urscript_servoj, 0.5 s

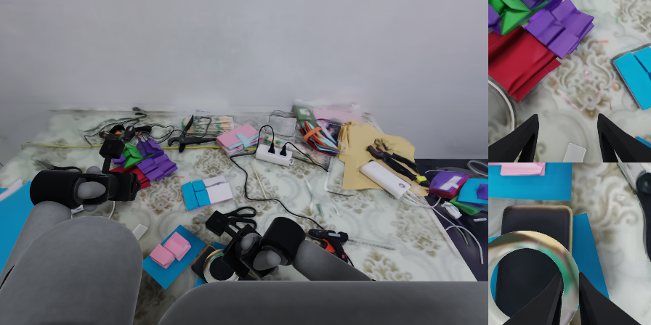R joints 6 23 -56 -125 2 71 1, 326 90 52, 27 41 -87, 84 -55 0, 14. L joints 22 41 30 -132 36 66 -12, 474 369 145, 65 -5 -76, -9 -100 0, 50. Torso joints 678. Base. Camera 63 60 654, 70 0 -72, 0 -100 1
servoj([0.1011, 0.4062, -0.9832, -2.1814, 0.0414, 1.2455, 0.0257]) # right
rq_move(215) # right
servoj([0.3821, 0.7205, 0.5159, -2.3034, 0.6260, 1.1544, -0.2170]) # left
rq_move(112) # left
set_torso([0.678])
set_base([0.000, 0.000, 0.0000])

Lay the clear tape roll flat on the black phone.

servoj([0.1176, 0.4055, -0.9817, -2.1413, -0.0144, 1.2046, -0.0144]) # right
rq_move(255) # right
rq_move(108) # left
set_base([0.000, 0.000, 0.0003])
